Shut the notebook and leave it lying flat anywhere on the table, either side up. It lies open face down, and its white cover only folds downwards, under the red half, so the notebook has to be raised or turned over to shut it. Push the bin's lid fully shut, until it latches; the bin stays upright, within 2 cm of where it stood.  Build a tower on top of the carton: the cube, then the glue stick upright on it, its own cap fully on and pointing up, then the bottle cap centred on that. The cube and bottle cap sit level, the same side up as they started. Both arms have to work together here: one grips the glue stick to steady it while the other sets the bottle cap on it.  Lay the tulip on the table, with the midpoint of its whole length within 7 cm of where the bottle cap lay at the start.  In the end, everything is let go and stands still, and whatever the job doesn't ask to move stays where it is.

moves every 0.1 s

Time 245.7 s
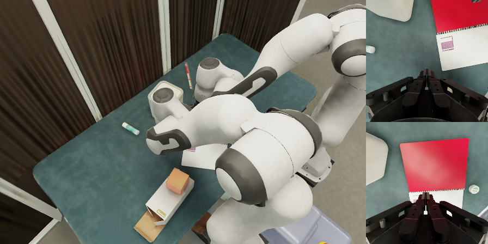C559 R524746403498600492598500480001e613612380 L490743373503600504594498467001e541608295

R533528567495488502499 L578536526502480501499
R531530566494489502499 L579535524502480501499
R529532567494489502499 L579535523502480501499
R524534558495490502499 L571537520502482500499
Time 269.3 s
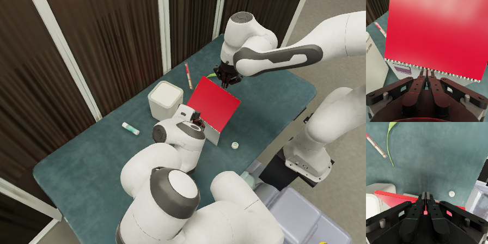C559 R546710422498600500586502450001e642608361 L519742397546566559583490446001e487635271

R472516475 L472505477500498503499
R467522469 L466507469497498504499
R465528467 L462509463495499505499
R466538470 L464512460491499507499
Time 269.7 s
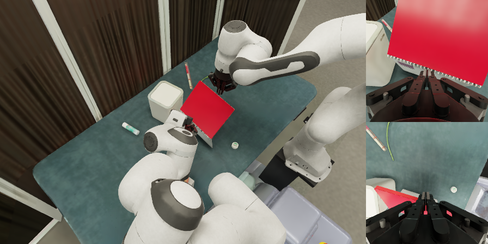C559 R540713414499600501587502450001e640608362 L510743391544567560584492447001e490633265

R467545475 L467514460488500510499
R474538484 L479512469488501509499e537465511
R477542489 L485515472486501509499
R478545490 L489520474485502509499
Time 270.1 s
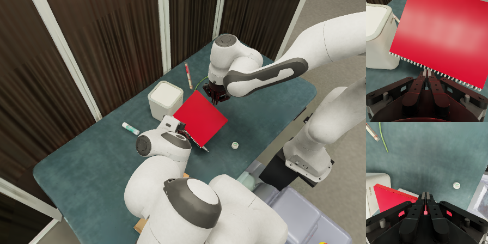C559 R535723409501600500587499450001e633608367 L501746383538574555585494448001e498627264

R477545490 L490522475484501509499
R477549489 L490526476483501510499
R476550489 L490529477482500510499
R475549490 L491530479482500510499
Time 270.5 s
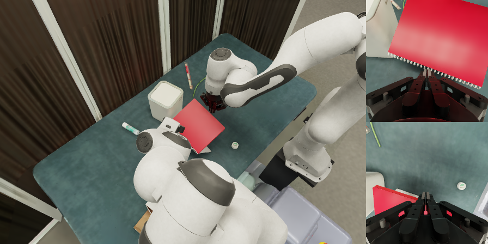C559 R534736406502600500586498450001e625608372 L497751378533583546585496447001e503622272

R474550490 L490532481482499510499
R473550490 L489532482482498511499
R473548490 L488530484483497511499
R474549491 L488529487483496513499
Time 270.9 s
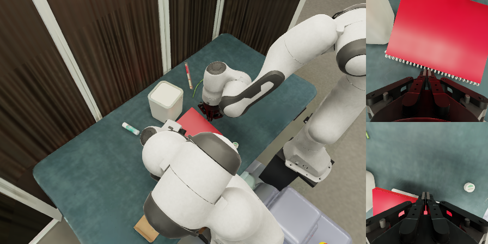C559 R532750404502600500586498450001e615611380 L496761374528590533584494446001e505618285

R475550492 L488528489483496514499
R475542495 L488521493485497513499
R476539497498500504499 L488516496487497513499
R475534499497500506499 L486510500489496513499
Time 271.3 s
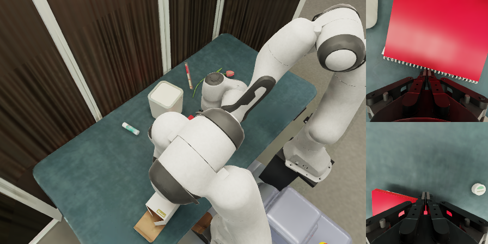C559 R532762402502600498586497449001e607615386 L496770370521596519584493446001e508618300

R475527500497499507499 L485505502492496512499
R476524501496499507499 L486501504494495511499
R478521502496498507499 L485498506496495510499
R500500500500500500499 L500500500500500500499
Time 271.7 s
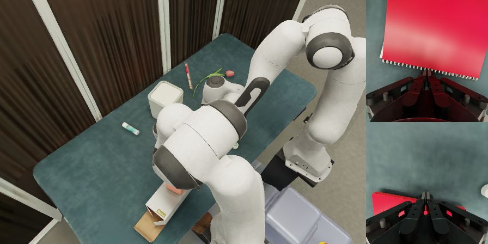C559 R531769402499600495585498448001e603618390 L497774369516598512583493445001e510618306

R500500500500500500499
R499496500 L500495500
R496495502 L499495500
R495495503 L499495500e503497496
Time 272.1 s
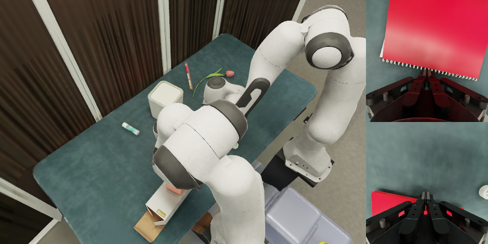C559 R533769401500600495585498448001e602618391 L497774369518598512583492444001e510618306

R493495504 L497495500
R493495504 L497495501
R493495504 L496495501
R493495503 L496495501
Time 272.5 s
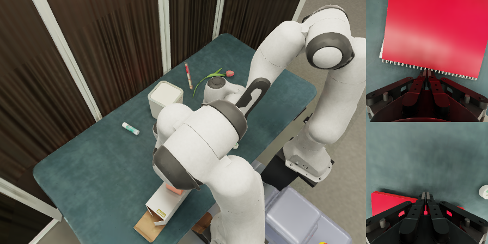C559 R532769402499600495585498448001e603618390 L498774369518598512582491444001e510618306

R494496503 L496495501
R495498502 L496495501
R496500501 L497495501
R497501500 L496495501
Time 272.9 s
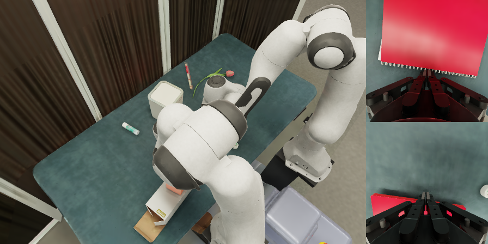C559 R531768402499600496585499448001e603617390 L498774369518598512582491444001e510618306

R498502499 L496495501
R499502499 L496495501
R499503498 L496495501
R500503498 L496495501
R500503498 L497495501
R500505498 L496495501
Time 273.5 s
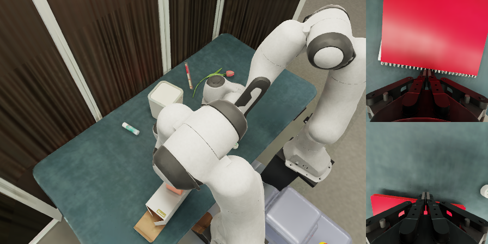C559 R531768402499600496585499448001e603617390 L498774369518598512582491444001e510618306

R499506499 L496495501
R499507499 L496495501
R498507500 L496495500
R498505502 L495495499
